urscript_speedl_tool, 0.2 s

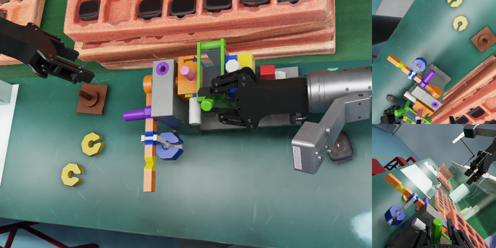R -144 508 162, -100 -1 2, 2 -71 71, 27. L -309 404 204, 29 96 -1, -60 19 77, 49. Camera 696, -33 92 24, 94 34 0

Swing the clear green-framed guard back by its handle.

speedl(in_tool([0.000, 0.000, -0.003, 0.01, 0.00, -0.02]), a=5) # right
rq_move(213) # right
speedl(in_tool([-0.096, -0.042, 0.099, -0.15, 0.39, 1.05]), a=5) # left
rq_move(76) # left
